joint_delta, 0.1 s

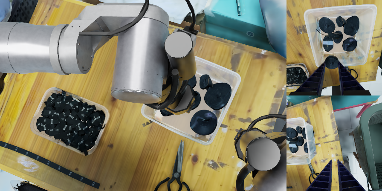R joints -40 -67 51 -132 -51 77 -8, 299 -199 129, 27 8 -96, -18 -98 -13, 15. L joints -68 25 -63 -89 62 91 23, 332 3 111, 4 -1 -100, -16 -99 1, 33. Camera 198 -147 854, 17 26 -95, 35 -92 -19

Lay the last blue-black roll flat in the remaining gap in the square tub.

R500500500500500500500499 L492481495521499498486494
